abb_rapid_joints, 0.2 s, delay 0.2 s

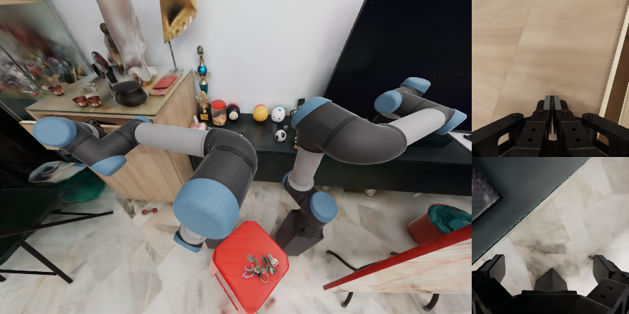R joints -238 -101 104 -94 -89 -17, 333 -531 755, 2 -1 -100, -66 -75 -1, 85. L joints -108 -109 118 -141 -121 -60, 135 697 846, 66 39 -64, 55 32 77, 2. Camera -328 115 1277, 68 4 -73, 8 -100 1
T_ROB_R: MoveAbsJ [-238.3,-101.3,104.1,-94.0,-89.5,-17.0], vmax, fine, tool0;
T_ROB_R: g_MoveTo 85.0;
T_ROB_L: MoveAbsJ [-107.8,-109.0,118.2,-141.0,-120.8,-60.1], vmax, fine, tool0;
T_ROB_L: g_MoveTo 1.8;

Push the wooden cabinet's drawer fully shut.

T_ROB_L: MoveAbsJ [-113.5,-108.6,118.5,-143.8,-117.0,-64.8], vmax, fine, tool0;
